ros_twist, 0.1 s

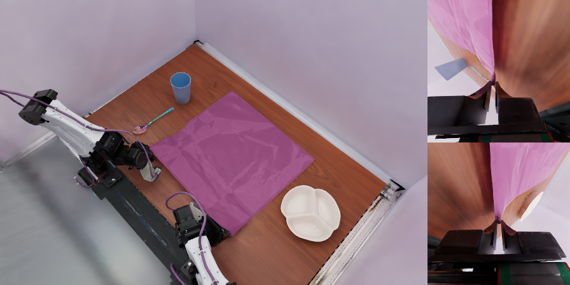R 154 -238 49, 66 -5 -75, 75 -3 66, 8. L 170 214 51, 65 0 -76, -76 2 -65, 8. Camera -99 -430 1192, 36 36 -86, 71 -71 0

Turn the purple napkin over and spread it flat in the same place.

right_twist: {linear: {x: -0.027, y: -0.001, z: -0.017}, angular: {x: 0.04, y: 0.23, z: -0.02}}
right_gripper: {position: 0.000}
left_twist: {linear: {x: -0.024, y: -0.002, z: -0.012}, angular: {x: -0.01, y: 0.22, z: 0.02}}
left_gripper: {position: 0.000}
